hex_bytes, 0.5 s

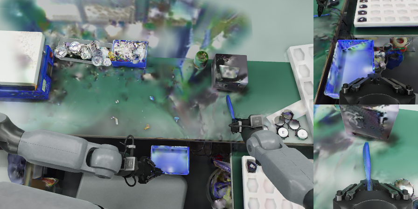R 314 1174 309, -7 87 50, 99 0 14, 11. L 24 1145 97, 65 76 -4, -4 -2 -100, 2. Camera 1184, 0 95 30, 100 0 0

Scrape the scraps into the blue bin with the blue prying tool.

800800800800800800FFF58D677B238097F1805FFF
